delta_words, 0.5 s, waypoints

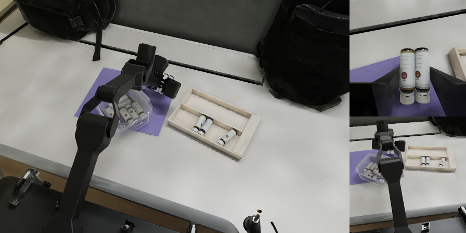R -44 803 740, 38 75 54, 83 -1 -56, 45. Camera 851, 0 81 59, 100 0 0

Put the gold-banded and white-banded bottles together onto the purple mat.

R down 24 away 4 tipaway 0 close 3
